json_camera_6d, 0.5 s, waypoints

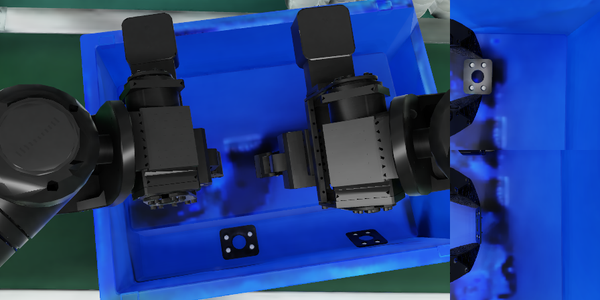R 90 15 601, -5 6 100, 99 -13 5, 54. L -60 33 606, -3 14 99, 99 -14 5, 53. Camera 712, 2 -25 -97
{"right": {"position": [0.090, 0.015, 0.601], "rotation": [-0.133, -0.990, 0.057, 0.990, -0.130, 0.055], "gripper": 0.054}, "left": {"position": [-0.060, 0.033, 0.606], "rotation": [-0.144, -0.980, 0.137, 0.989, -0.138, 0.051], "gripper": 0.053}}

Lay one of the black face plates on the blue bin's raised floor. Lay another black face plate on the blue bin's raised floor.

{"right": {"position": [0.090, 0.016, 0.612], "rotation": [-0.136, -0.988, 0.068, 0.990, -0.133, 0.050], "gripper": 0.051}, "left": {"position": [-0.061, 0.032, 0.608], "rotation": [-0.146, -0.980, 0.138, 0.989, -0.139, 0.053], "gripper": 0.047}}
